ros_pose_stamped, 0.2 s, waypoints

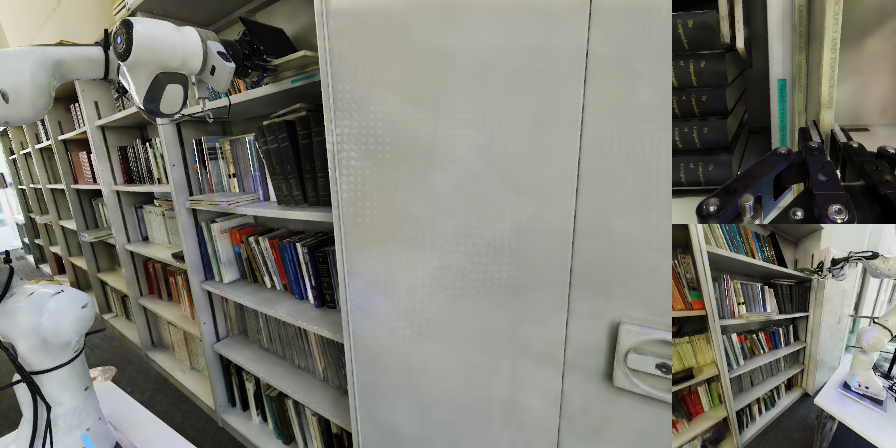R 526 -196 836, 100 -5 1, -1 -1 100, 12. Camera -116 -828 621, 78 58 -22, 58 -81 -9
pose: {position: {x: 0.5261, y: -0.1963, z: 0.8358}, orientation: {x: 0.513, y: 0.482, z: 0.491, w: 0.513}}
gripper: {position: 0.0117}

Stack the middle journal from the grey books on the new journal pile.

pose: {position: {x: 0.5679, y: -0.2033, z: 0.8408}, orientation: {x: 0.508, y: 0.481, z: 0.491, w: 0.519}}
gripper: {position: 0.0000}
